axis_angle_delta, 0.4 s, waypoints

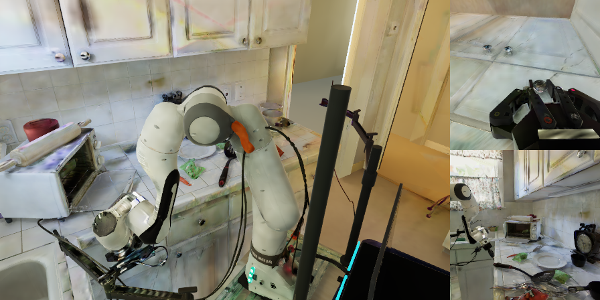R 438 249 -138, 35 -36 -86, 34 91 -24, 32. Camera -324 661 721, 54 -70 -47, -79 -61 0

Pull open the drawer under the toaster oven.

position: -4.4 1.4 0.1; rotation: 0.23 0.97 0.10 0.1; gripper: 0.0
